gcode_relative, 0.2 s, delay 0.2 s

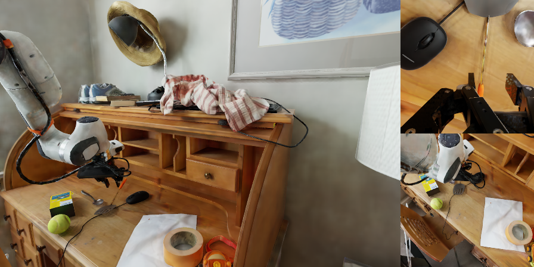R 649 157 75, 31 24 -92, -66 75 -3, 44. Camera 246 -671 478, 77 61 -20, 63 -78 0

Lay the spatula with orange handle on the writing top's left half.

G91 G1 X9.1 Y7.6 Z-24.8 A0.0 B0.0 C0.0 S44.9
